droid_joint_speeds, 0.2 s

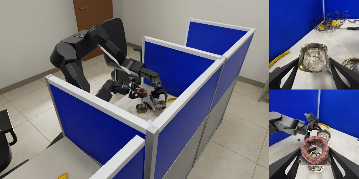R joints -50 22 98 -115 -61 -72 4, 427 5 162, 87 37 -31, 39 -92 -1, 70. L joints 40 -15 -31 55 3 -52 0, 561 26 90, 37 -84 -39, -93 -29 -23, 83. Camera 732 -1009 912, -27 78 -56, 94 33 0

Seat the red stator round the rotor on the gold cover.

[0.21, -0.02, -0.05, 0.23, 0.02, 0.15, -0.15, 0.50, 0.00, 0.00, 0.00, 0.00, 0.00, 0.00, 0.00, 0.35]
